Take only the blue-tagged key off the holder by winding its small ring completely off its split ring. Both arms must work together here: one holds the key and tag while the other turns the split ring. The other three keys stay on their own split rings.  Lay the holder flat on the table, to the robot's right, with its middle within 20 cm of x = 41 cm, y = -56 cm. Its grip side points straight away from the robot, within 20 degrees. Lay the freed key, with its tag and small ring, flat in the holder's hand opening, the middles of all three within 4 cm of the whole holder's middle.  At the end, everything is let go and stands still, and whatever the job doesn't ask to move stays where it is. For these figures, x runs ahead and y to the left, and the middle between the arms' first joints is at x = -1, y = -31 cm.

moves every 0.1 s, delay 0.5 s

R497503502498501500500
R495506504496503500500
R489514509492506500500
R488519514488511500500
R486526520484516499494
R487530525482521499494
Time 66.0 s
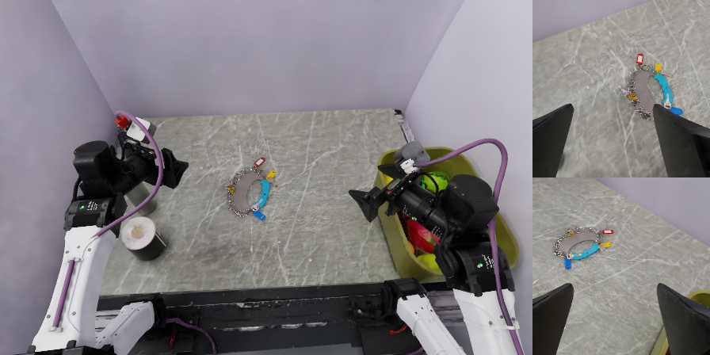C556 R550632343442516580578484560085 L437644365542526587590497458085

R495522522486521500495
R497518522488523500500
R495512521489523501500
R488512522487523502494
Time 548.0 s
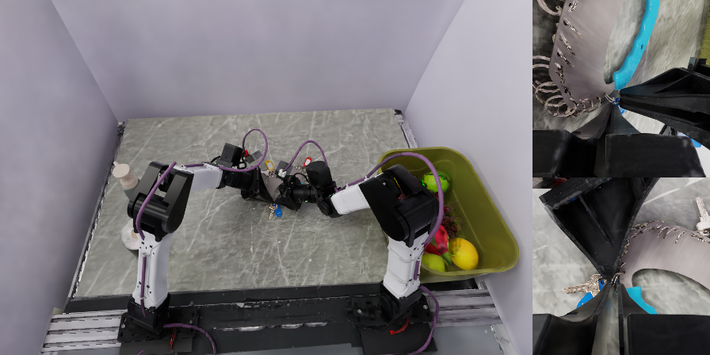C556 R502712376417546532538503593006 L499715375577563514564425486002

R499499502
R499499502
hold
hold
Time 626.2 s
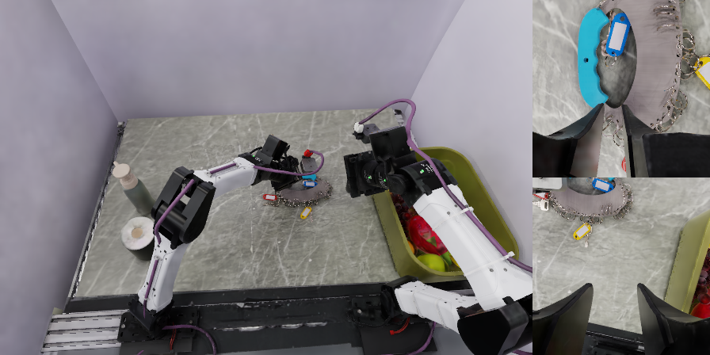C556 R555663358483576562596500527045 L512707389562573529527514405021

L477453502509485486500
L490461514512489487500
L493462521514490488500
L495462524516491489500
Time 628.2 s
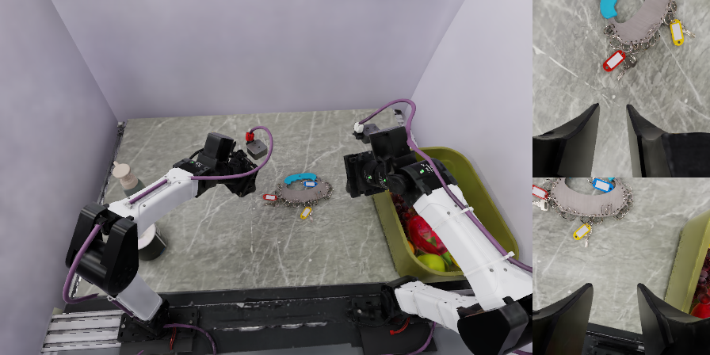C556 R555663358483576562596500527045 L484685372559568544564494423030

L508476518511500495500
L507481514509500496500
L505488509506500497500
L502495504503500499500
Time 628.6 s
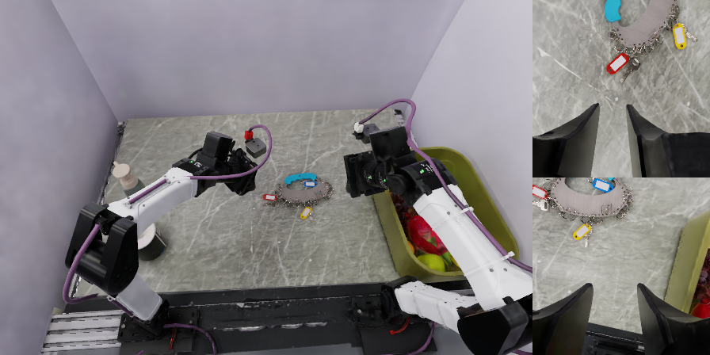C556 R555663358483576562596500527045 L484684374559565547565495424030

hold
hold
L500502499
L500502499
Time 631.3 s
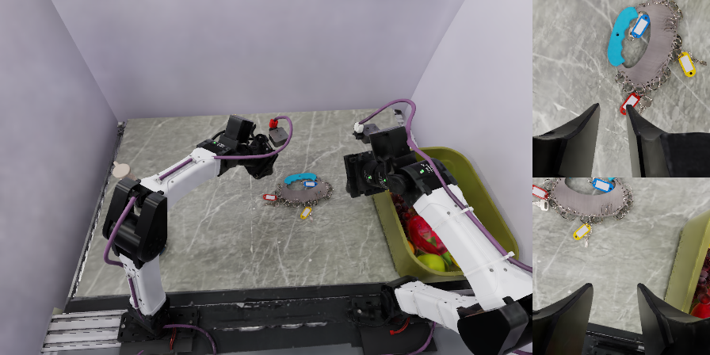C556 R555663358483576562596500527045 L500684389566564538546505412026

L525538491490517507494
L522531494491515505500
L520535492491513505500
L514537487490510505500
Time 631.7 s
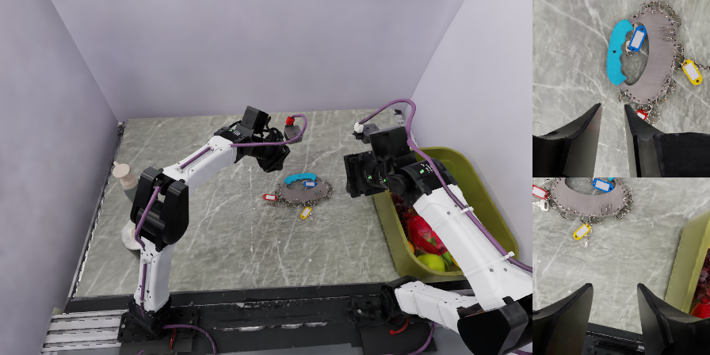C556 R555663358483576562596500527045 L510689395568569527531507405025

L511529488491508504500
L512529489492506502500
L510529488492505502500
L510528489492504501500
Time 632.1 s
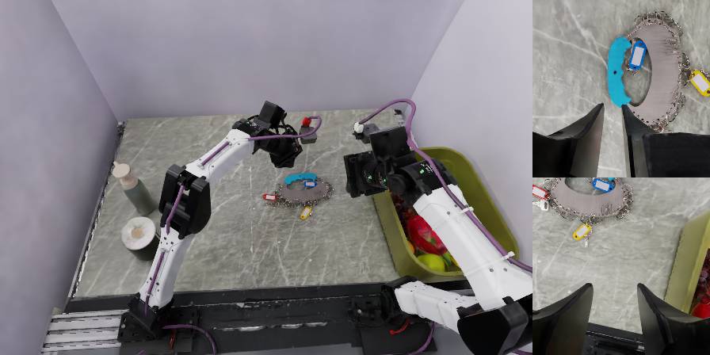C556 R555663358483576562596500527045 L517694398567572518520507402020

L510527490493503500500
L509526490493503500500
L508524491493502500500
L509524492494502500500
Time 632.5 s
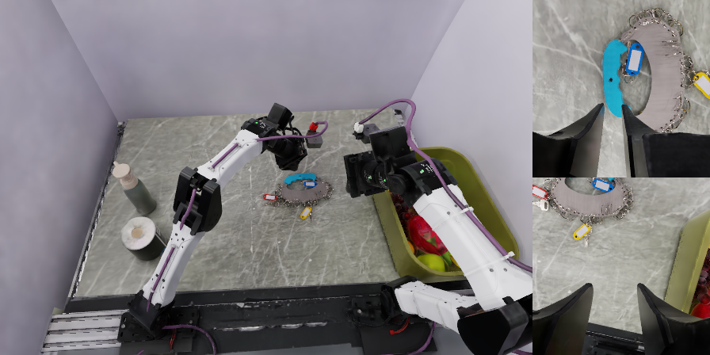C556 R555663358483576562596500527045 L520699399566574515516506401020

L508523492494502500500
L507522491493502500500
L507520492494502500500
L505518492494501500500
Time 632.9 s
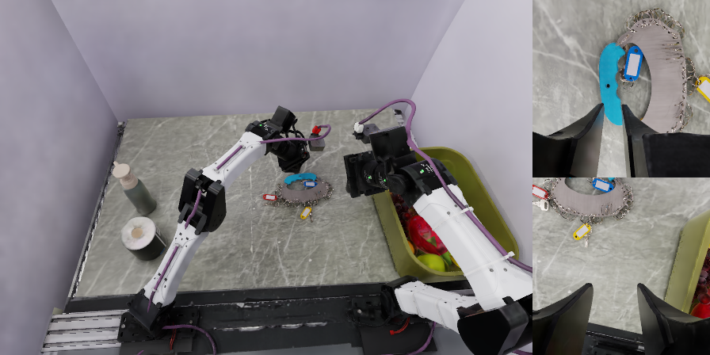C556 R555663358483576562596500527045 L522701399566574514515505401020

L503519489493501500500
L502518489493501500500
L502518489493501501500
L501518489493501501500
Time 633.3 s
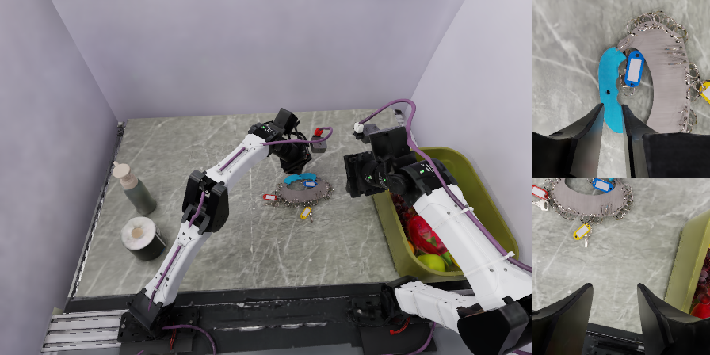C556 R555663358483576562596500527045 L524703400566574514514506401020

L502518489493501501500
L501517490493501500500
L501514491494501500500
L499509493496501500500
L499504496
L499501498
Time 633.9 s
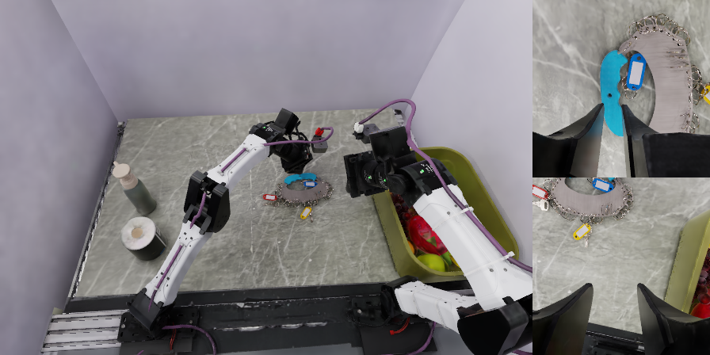C556 R555663358483576562596500527045 L524704400566574513514505401020

L500496501
L501494502
L501494503
L501494503
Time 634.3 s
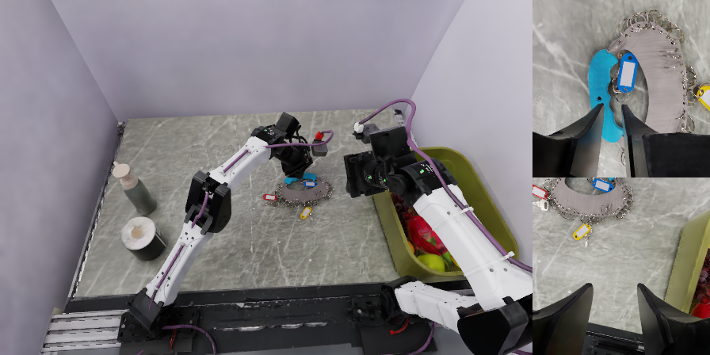C556 R555663358483576562596500527045 L525709397566575508513499401020

L501494503
L501494503
L501494503
L501494502
L501494502
L501495502
L501495501
L500495501
L500495501
L500495501
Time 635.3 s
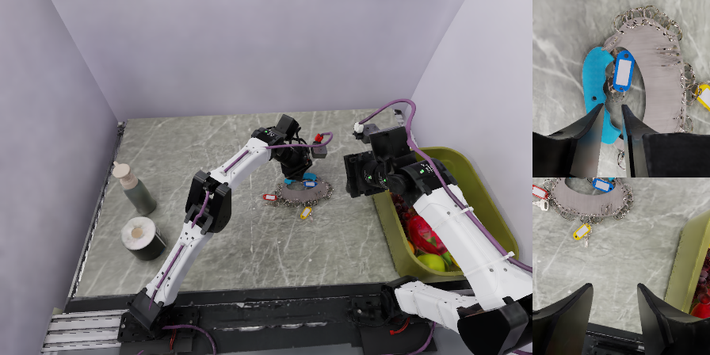C556 R555663358483576562596500527045 L525710397566575508513499401020

L500495501
L501498500500500500492
L502501499500500500492
L504506497500500500488
L506510496500500500493
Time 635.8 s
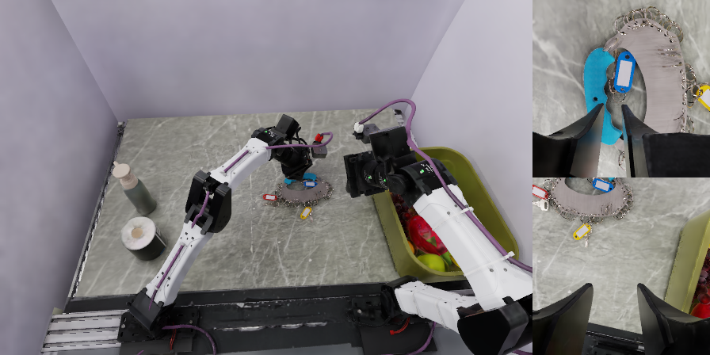C556 R555663358483576562596500527045 L525710397566575508513499401020

L506514495500500500490
L505513497
L504511499
L502508502
L502508503
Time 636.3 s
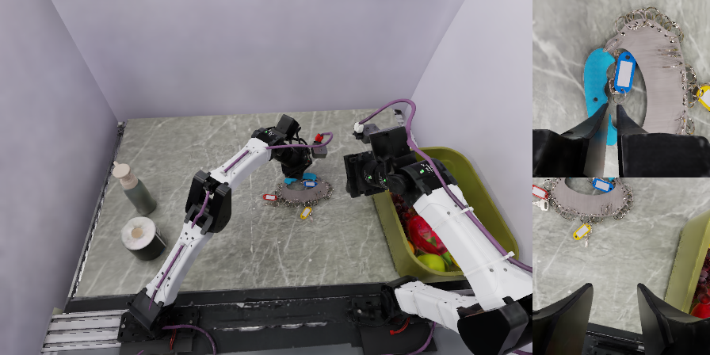C556 R555663358483576562596500527045 L525711397566575508513499401003

L501508503
L501508502
L501508502
L500507501
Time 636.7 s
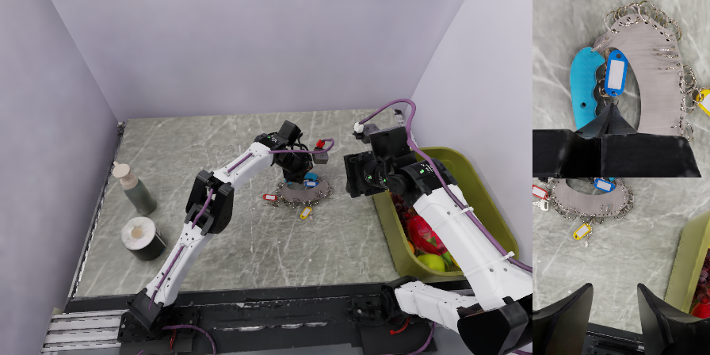C556 R555663358483576562596500527045 L526715395566575507512499401000

L500505501
L499506500
L499506500
L499506500
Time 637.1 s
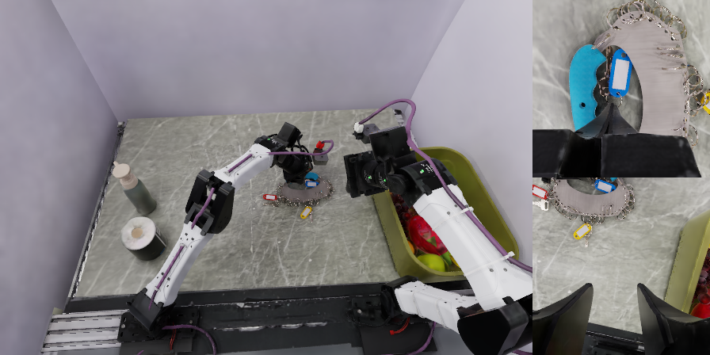C556 R555663358483576562596500527045 L526716396566574507512500401000

L499504500
L499503500
L499503500
L499504500
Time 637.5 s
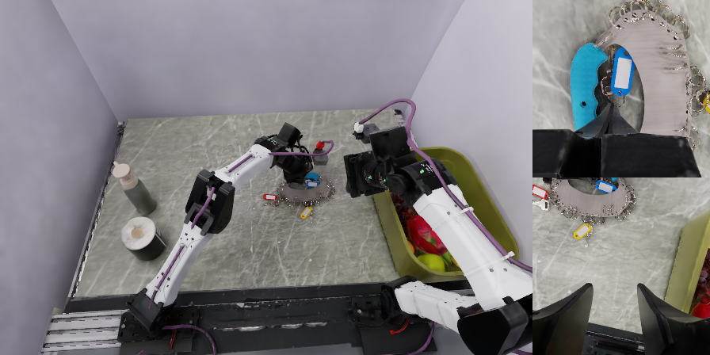C556 R555663358483576562596500527045 L527717396567574508512500401000

L499504500
L499503500
L499503500
L499503500
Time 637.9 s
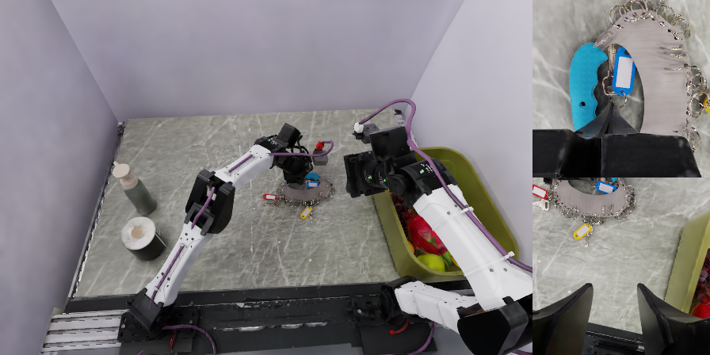C556 R555663358483576562596500527045 L527717396567574508513499401000

L499503500
L500503500
L500503499
L500502499
L500502499
L500503499
L500502499
L500502499
L500502499
L500502499
L500502499
L500502500
L500499499
L501496499
L503494498
L506492497
L507493496
L508495497
L504502498
L500506501
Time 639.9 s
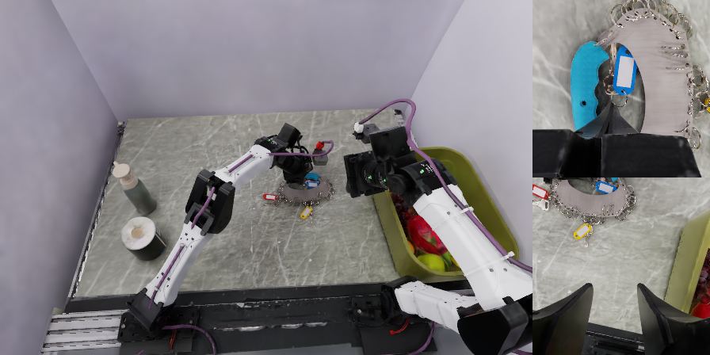C556 R555663358483576562596500527045 L527717396566574508513500401000

L498509502
L498512502
L498512502
L498512502
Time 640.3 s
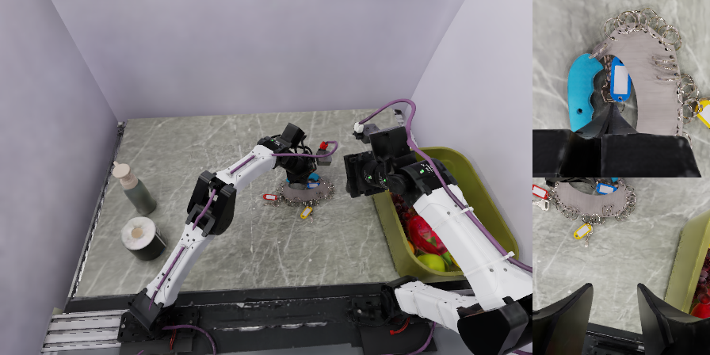C556 R555663358483576562596500527045 L530715394567574508512501401000

L498512502
L498512502
L497511502
L498507501
L498505500
L499505499
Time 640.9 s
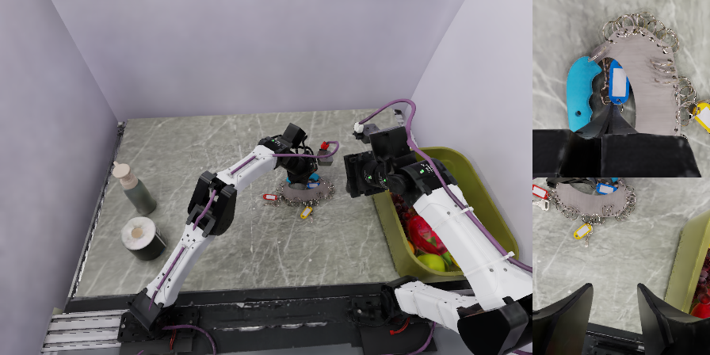C556 R555663358483576562596500527045 L530715394567574508512501401000

L498505498
L498505498
L498505498
L498505498
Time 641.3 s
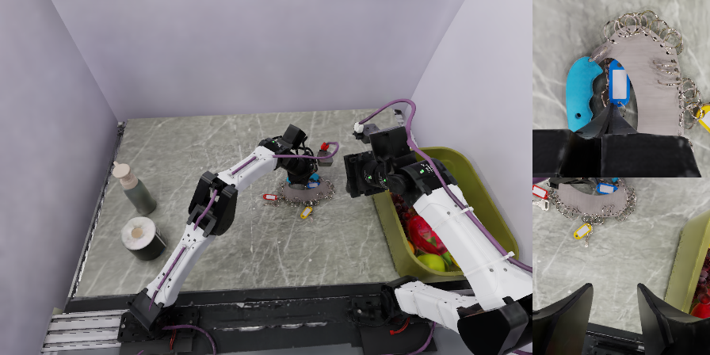C556 R555663358483576562596500527045 L530716395567574509512501401000

L498505498
L498505498
L498505498
L497504498
L495504497
L492504497
L489504496
L485504494498499503500
L482504494497499503500
L480504493497499504500
L477504493496499505500
L476504492496499505500
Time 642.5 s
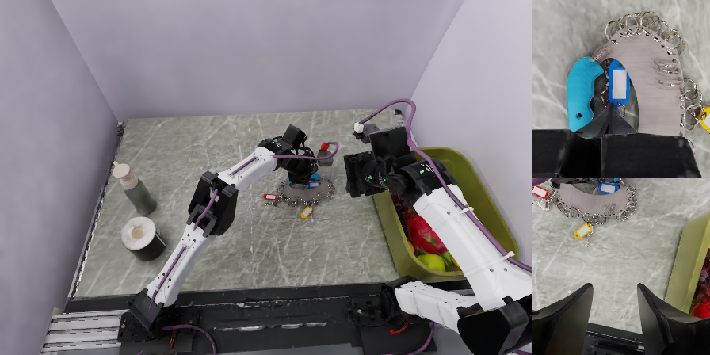C556 R555663358483576562596500527045 L531716395569572510512502401000

L475504493496499505500
L476504493496499506500
L477503494496499506500
L480504495496499506500
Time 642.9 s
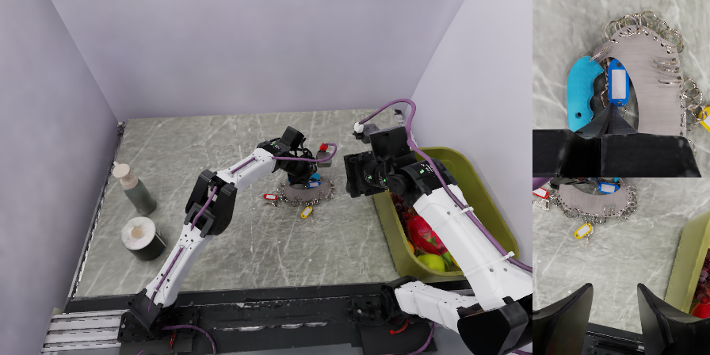C556 R555663358483576562596500527045 L530716395570571511512503401000

L480504494496499506500
L481503495496499506500
L481503494496499506500
L481503494496499506500
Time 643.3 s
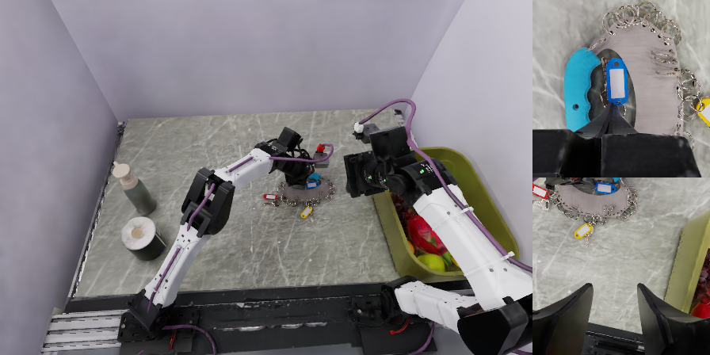C556 R555663358483576562596500527045 L529716394570571510512503401000

L481503495496499506500
L481504494496499506500
L481503494496499506500
L481503495496499506500
L481502495496499506500
L481501495496499506500
L481500495496499506500
L481499496496499506500
L481498496496499505500
L482498497497499505500
L482498497497499505500
L482498496497499505500
L482498496496498505500
L482498496496498505500
L482499496496498506500
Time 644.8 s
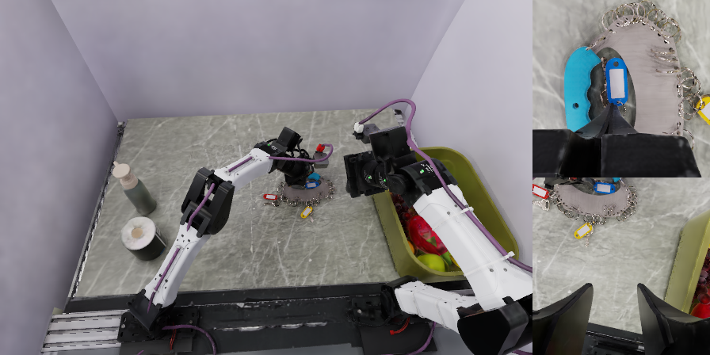C556 R555663358483576562596500527045 L528716394570571510511503401000

L482498495496498506500
L482498496496498506500
L483498496497498505500
L483498497497498505500
L483496496497499505500
L482496495496499506500
L482494496496498506500
L484492496497498505500
L486490497497498505500
L487489497497499505500
L488487498498499504500
L491485500499499503500
L495481502
L496478503
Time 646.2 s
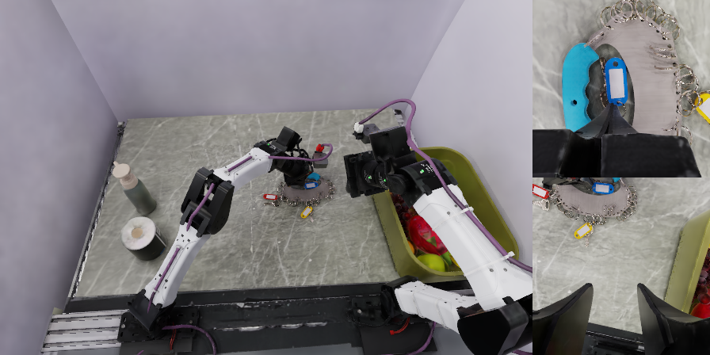C556 R555663358483576562596500527045 L527716394569572509511501401000

L498472504
L499467505
L499463505503499497514
L499461506504499495506
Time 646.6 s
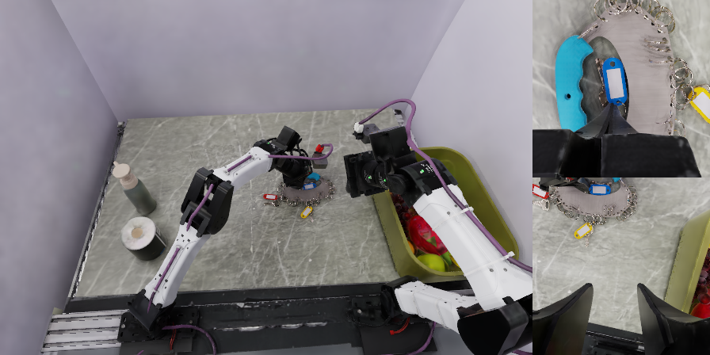C556 R555663358483576562596500527045 L525716392566575507512498401000

L495454505505498493507
L491444503505497491500
L483431502507492488508
L477423502508489486507
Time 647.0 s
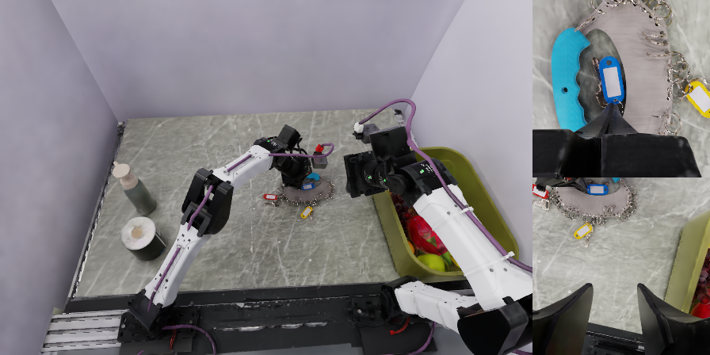C556 R555663358483576562596500527045 L524715391564577505513496401001

L487425507510490485512
L500429516513494486507
L498433516514492486505
L485440506512488488500
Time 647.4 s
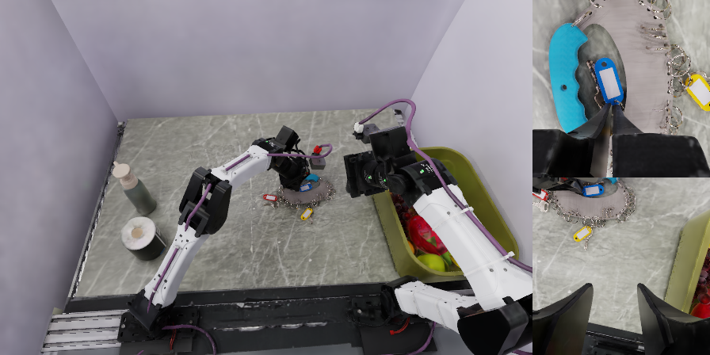C556 R555663358483576562596500527045 L520716388563578504515493401007

L476440501511486489500
L473427507514483487507
L487428518516487486507
L484432514515485487505
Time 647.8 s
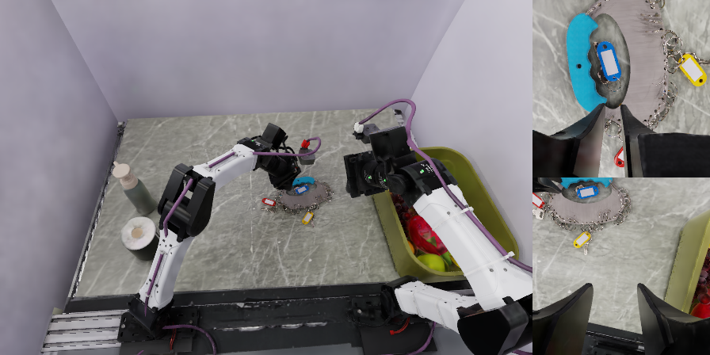C556 R555663358483576562596500527045 L515707387566574511523494403018

L484439512514486488500
L478445506512485489507
L479442508513486489507
L483441511514487489505
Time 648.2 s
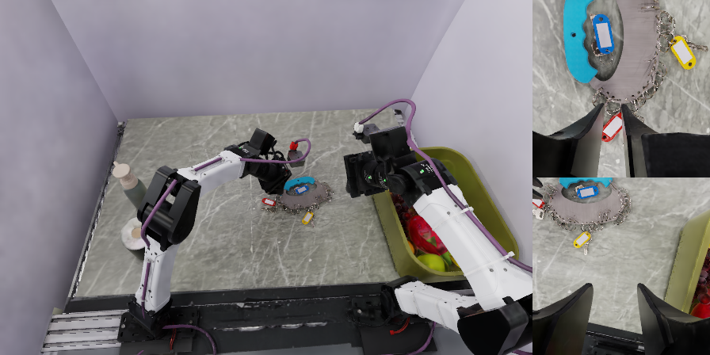C556 R555663358483576562596500527045 L505701381566572521537494407024

L486444512513489490500
L489449511512491491500
L492453511512492491500
L493456509511493492500
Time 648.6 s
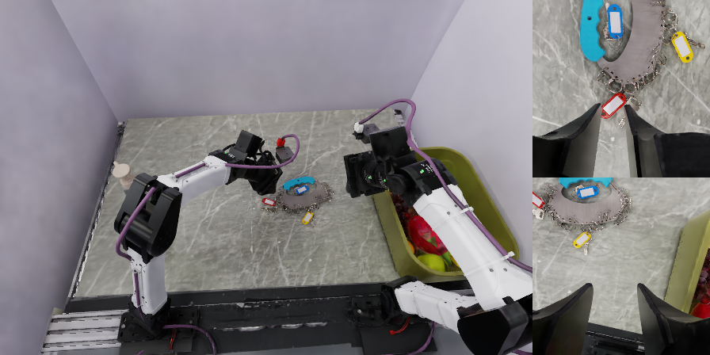C556 R555663358483576562596500527045 L497696378564570531548495413031

L494456509512494492500
L494455510512495492500
L493454510512495492500
L493455510512494492500
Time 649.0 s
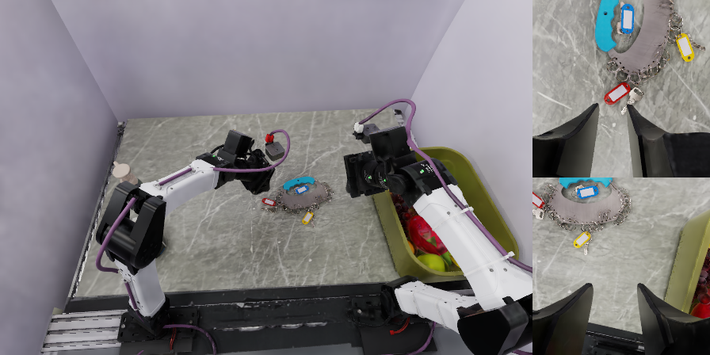C556 R555663358483576562596500527045 L493693377563568537555495416031

L495456511512495492500
L498459511512497493500
L500460512511498493500
L501461511511498493500
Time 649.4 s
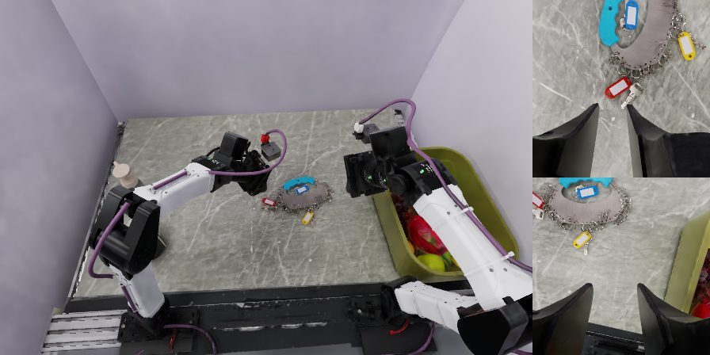C556 R555663358483576562596500527045 L491691376562568540558495419031

L501461511511498493500
L501461511511498493500
L501463510511499494500
L501471508508499495500
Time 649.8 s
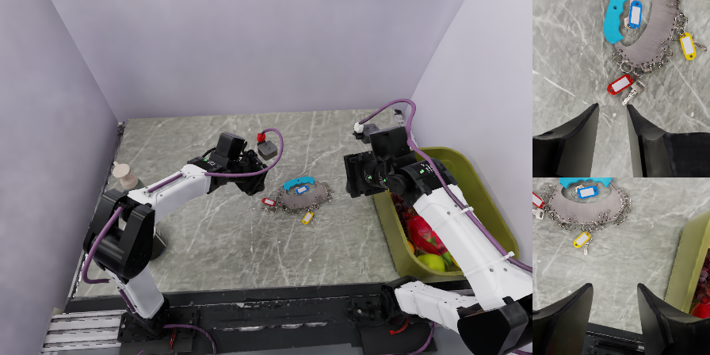C556 R555663358483576562596500527045 L490690376561567542560495420031

L501484505505500497500
L501496503
L501501501
L501502500
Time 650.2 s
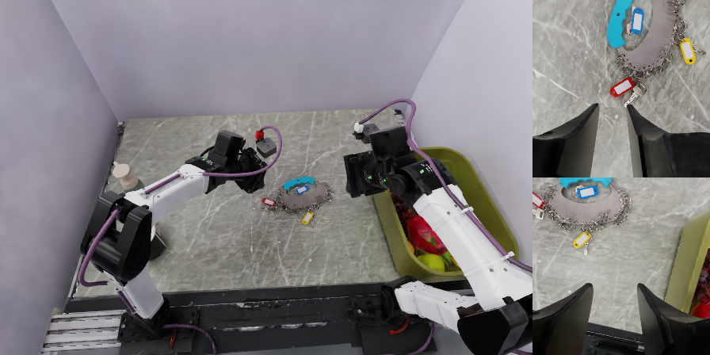C556 R555663358483576562596500527045 L490685378563563546560498420031

L501502500
L501502500
L501502500
L501502500
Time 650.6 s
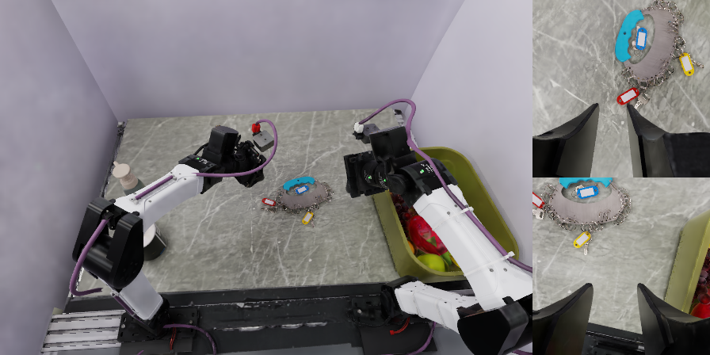C556 R555663358483576562596500527045 L490680379564559549561500421031

L501502500
L501502500
L501502500
L500503499
L500504499
L500503499
L500502499
L500501499
hold
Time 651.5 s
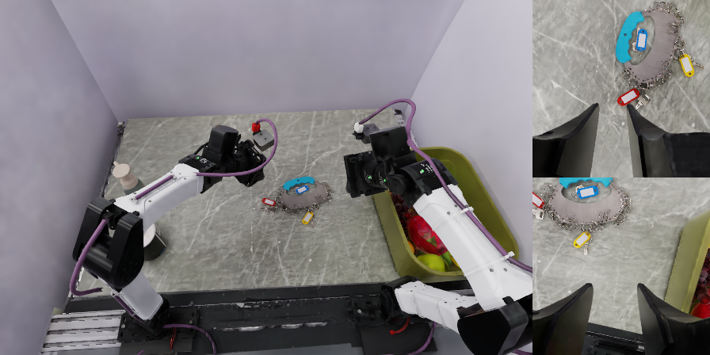C556 R555663358483576562596500527045 L490680379564558550561500421031

hold
hold
hold
hold
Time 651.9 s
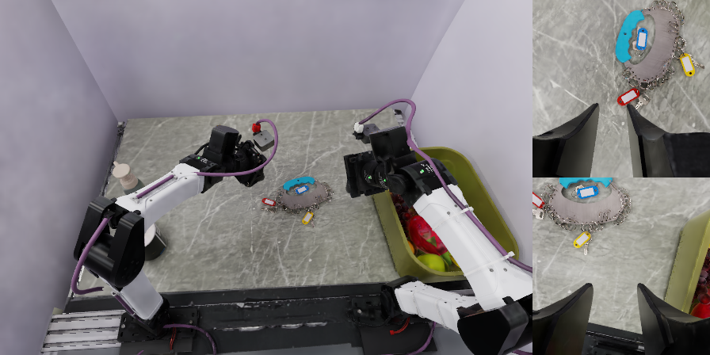C556 R555663358483576562596500527045 L490680379564559549561500421031

hold
hold
hold
hold
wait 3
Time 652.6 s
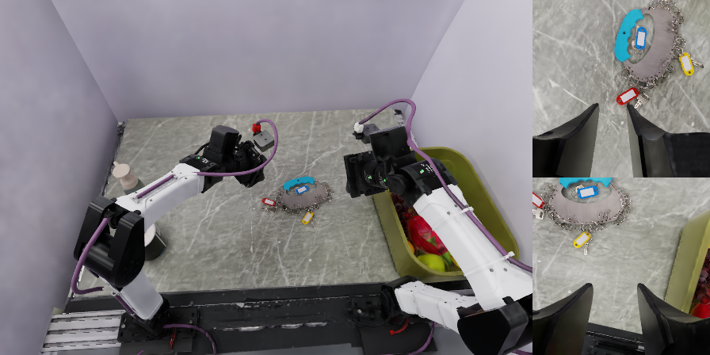C556 R555663358483576562596500527045 L490680379564559549561500420031

done
